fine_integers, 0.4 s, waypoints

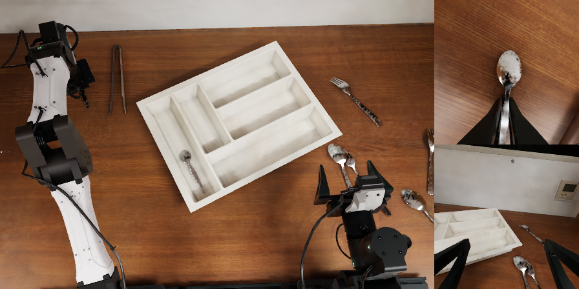R 243 -238 196, 100 4 -8, 4 -99 10, 94. L 569 401 14, 29 12 -95, 42 -91 1, 10. Camera 27 35 894, 37 -2 -93, -3 -100 0
24288,-23787,19580,22686,1600,20991,9380,56892,40080,1439,-29805,-6512,-4751,1015

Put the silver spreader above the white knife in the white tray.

24288,-23787,19583,22673,1598,21001,9380,56656,39799,4457,-29866,-6442,-5431,0
